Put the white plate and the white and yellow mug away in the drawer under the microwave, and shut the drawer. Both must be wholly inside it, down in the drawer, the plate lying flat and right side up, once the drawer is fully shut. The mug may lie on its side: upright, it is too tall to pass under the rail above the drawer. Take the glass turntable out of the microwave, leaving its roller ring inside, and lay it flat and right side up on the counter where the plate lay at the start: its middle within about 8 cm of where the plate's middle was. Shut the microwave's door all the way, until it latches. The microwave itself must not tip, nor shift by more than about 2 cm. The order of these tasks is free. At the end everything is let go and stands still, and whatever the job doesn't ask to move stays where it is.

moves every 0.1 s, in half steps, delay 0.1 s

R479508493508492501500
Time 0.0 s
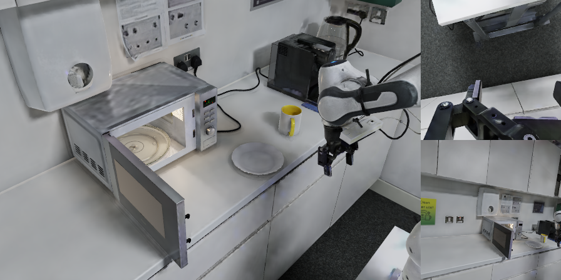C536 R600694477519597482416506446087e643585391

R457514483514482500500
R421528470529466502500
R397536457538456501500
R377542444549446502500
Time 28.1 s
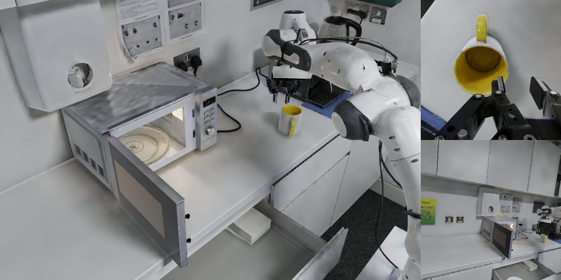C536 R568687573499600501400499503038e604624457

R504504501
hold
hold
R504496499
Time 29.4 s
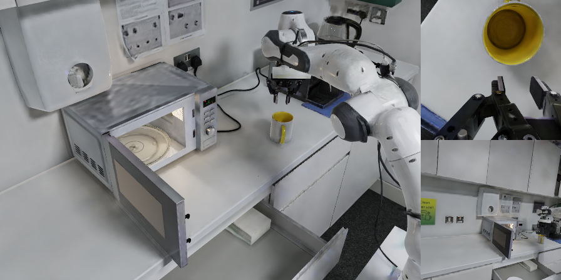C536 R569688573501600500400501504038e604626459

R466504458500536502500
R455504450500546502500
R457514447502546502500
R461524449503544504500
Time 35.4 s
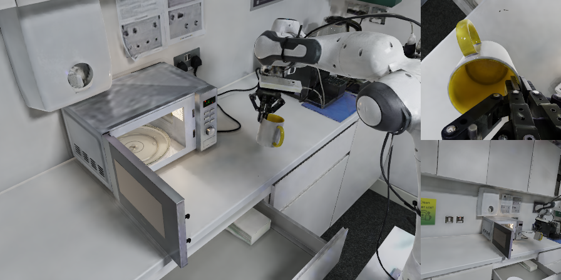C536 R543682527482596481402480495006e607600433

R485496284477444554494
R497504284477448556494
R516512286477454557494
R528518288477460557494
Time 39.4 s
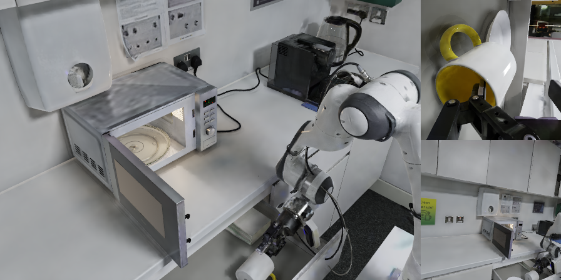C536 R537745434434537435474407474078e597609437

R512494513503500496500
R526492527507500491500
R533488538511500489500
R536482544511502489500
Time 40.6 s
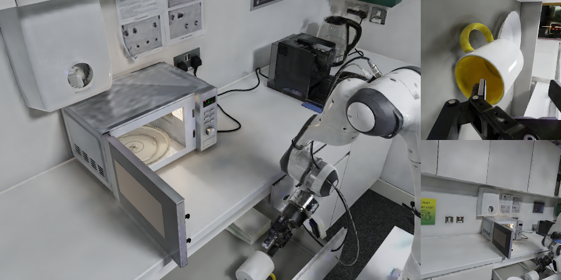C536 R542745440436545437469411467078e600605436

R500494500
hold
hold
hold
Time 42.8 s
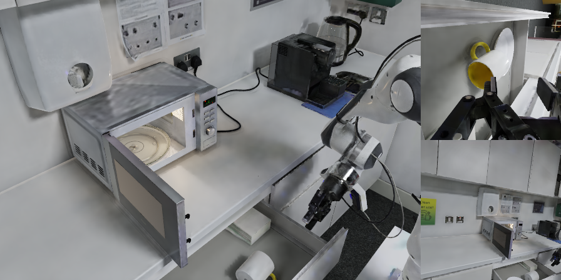C536 R576725450437549440464413467049e623592426

R636464446499518506468
R623492451503522504465
R608518461508522501474
R579554475512522496482
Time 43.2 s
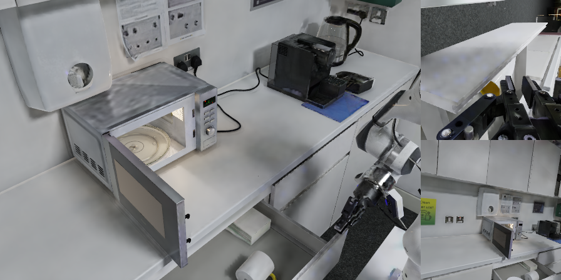C536 R598723443432549445459413472013e634588419

R557582486515522492491
R523586507513522490500
R499584526511526490500
R477560541507526495500
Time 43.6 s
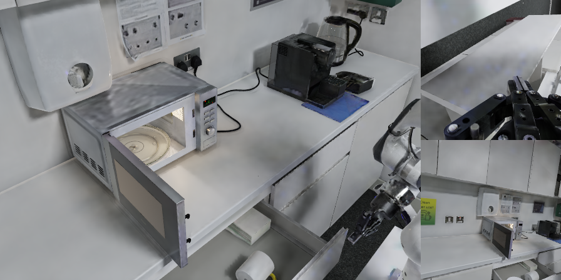C536 R606733441429555457452417473000e637588420

R462540549504524497500
R446524564502524500500
R434514579504526499500
R416508600504530501500
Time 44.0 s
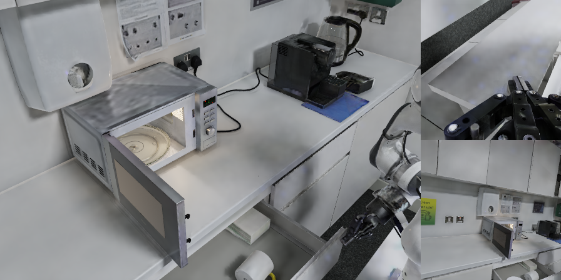C536 R602738446425557466447418479000e633590425

R404504614504532501500
R399502622502534500500
R398502625502536500500
R398502625502538500500
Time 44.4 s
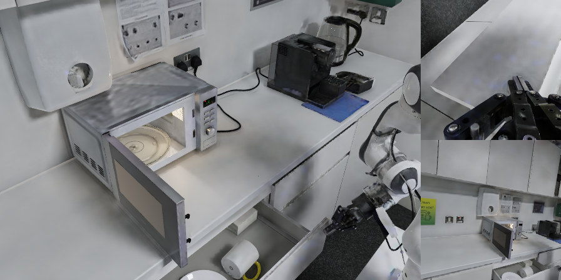C536 R590739457421557478445418485000e628591427

R400502624502540500500
R402502624500544500500
R402504624500546500500
R401504622500548500500
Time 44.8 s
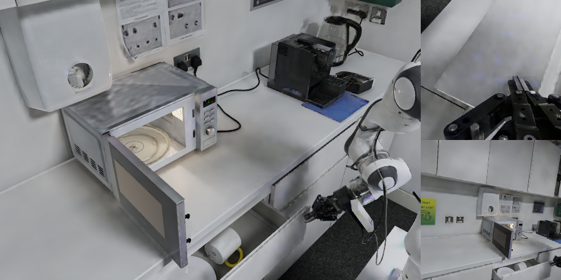C536 R578739469419558491443418494000e624592427

R401504622500548502500
R408504615500544502500
R416504608500538502500
R428506594502528500500
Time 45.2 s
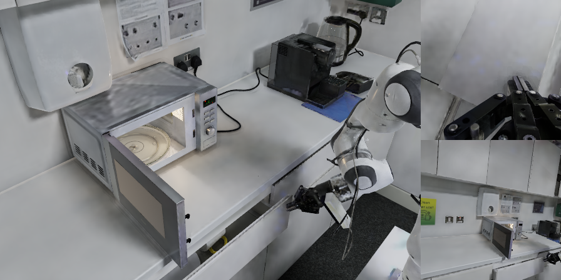C536 R563739484419558511443418508000e618594428

R439506585502520500500
R447506574500516500500
R452508567500514500500
R465508553500512500500
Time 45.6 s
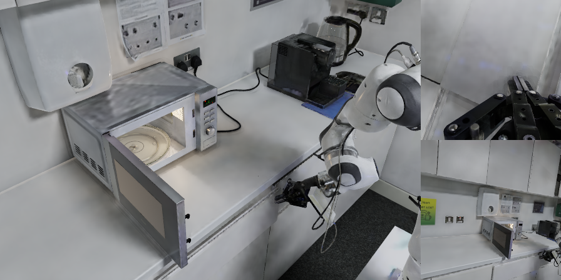C536 R556738492420558518444418513000e614596429

R473508542500508502500
R482508533500506502500
R486508528502506500500
R487508524502506500500
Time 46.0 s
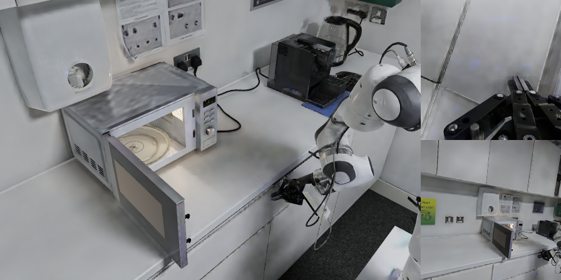C536 R553738495421558519444418514000e612596430

R487508524502506502500
R487506522
R490506517
R494504513
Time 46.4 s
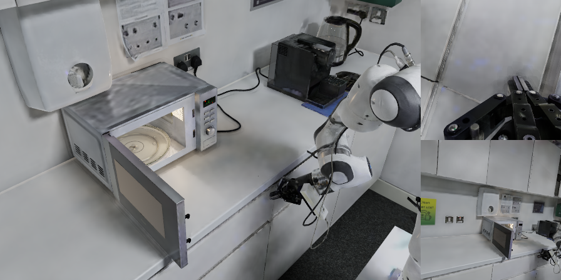C536 R553739497421558521445418516000e611597431

R497500508
R495496507
R495494507
R495494507
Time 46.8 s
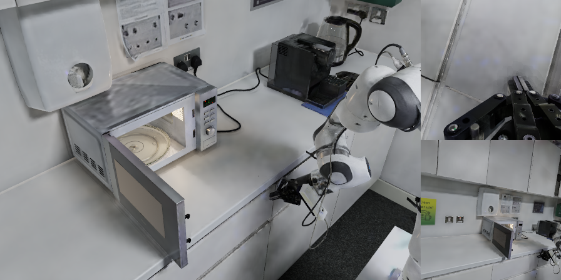C536 R552740497421558521444419516000e611597431

R495494507
R495494507
R495494507
R495494507
R495494507
R495494507
R511486492
R525478478
R527434464
R530392450502498502500
R524348434
R517318419
R480314426501496506514
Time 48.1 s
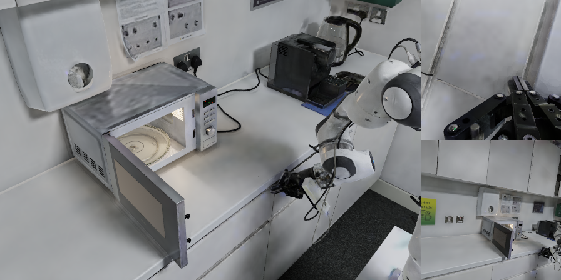C536 R553729497422558523444418515000e617593424

R449326436501496510505
R411370466502498514510
R386416491500500516500
R365458520500502516513
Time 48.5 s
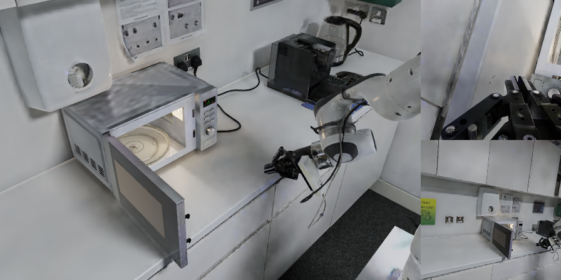C536 R545706494419553525449415513007e628586408

R354484544500504514507
R346502559502506512510
R342512570504506512505
R340520574505508509505
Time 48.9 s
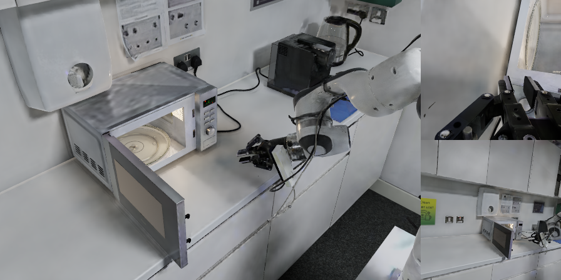C536 R523695498414543527459410514022e622588411

R339524578507508509500
R339528580509510509500
R339530582509510509500
R351530578509510507500
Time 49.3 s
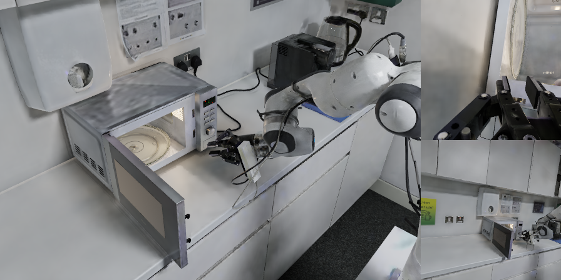C536 R495695509412534533469406514027e604597423

R365530575509510505500
R395526560508508503500
R420520551508506501500
R456516534508504499500
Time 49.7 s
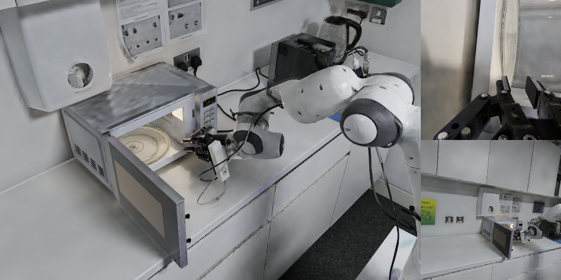C536 R475697518412528537476404514027e591607430

R483510524506502497500
R502506516505502495500
R511502511505502493500
R513502506505500493500
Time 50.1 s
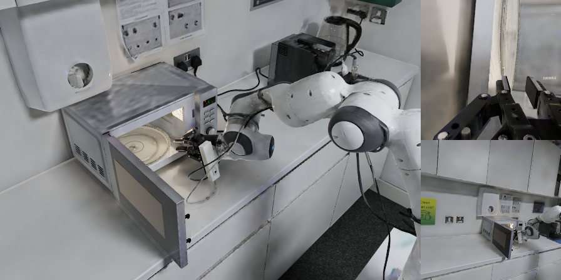C536 R469699521412526539477404514027e587612432

R515502504505500495500
R512502502505500495500
R510502501
R508502497
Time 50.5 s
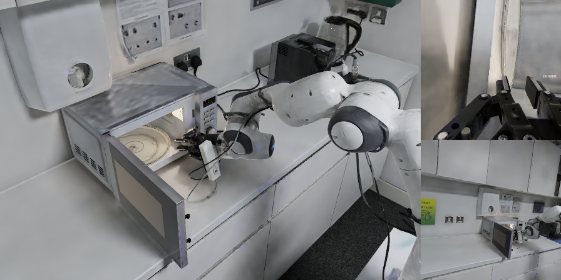C536 R470699522412527540475404512027e587612432

R505500493
R503500494
R505500493
R505498495
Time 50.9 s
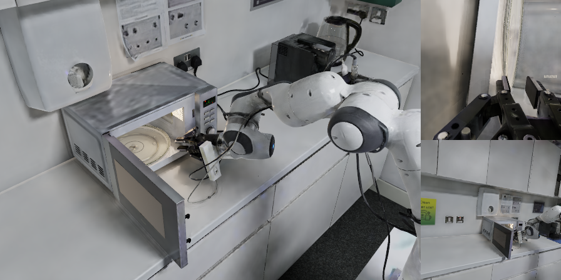C536 R471699522413528540474404511027e587612432

R504496497
R504494497
R502492498
R502494498
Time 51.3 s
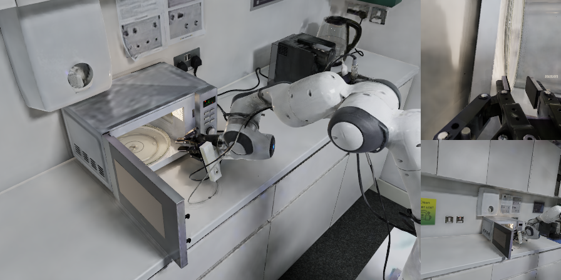C536 R471700522413528540474404511027e587612432

R502496498
hold
hold
hold
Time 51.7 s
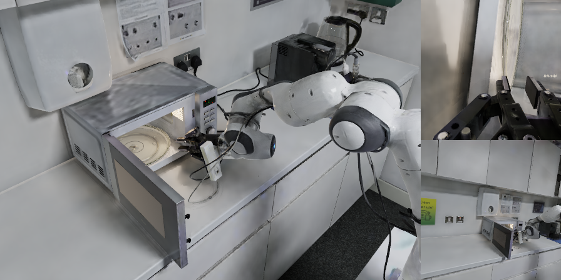C536 R471699522413528540474404511027e587612431

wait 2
R485502508
R474506516
R468510516
R464518517
R464526515
R466532515
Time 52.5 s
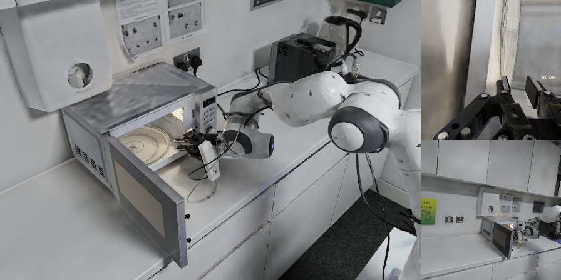C536 R470698522412527540475404511027e587612431

R465530511
R465528507
R462524503
R462522501
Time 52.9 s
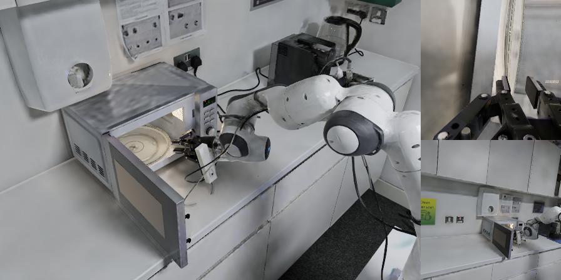C536 R466701521412527539475404511027e585615432

R459518497
R459516497
R459516495
R457516494
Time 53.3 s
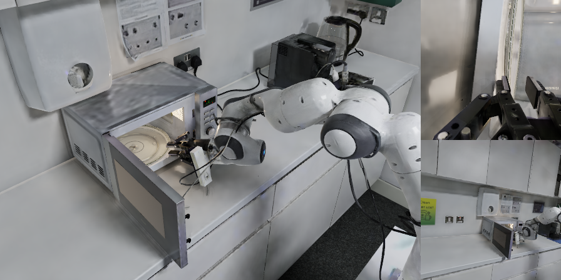C536 R462701518412527539476404511027e583616431

R455514498
R454510502
R453506508
R451500513
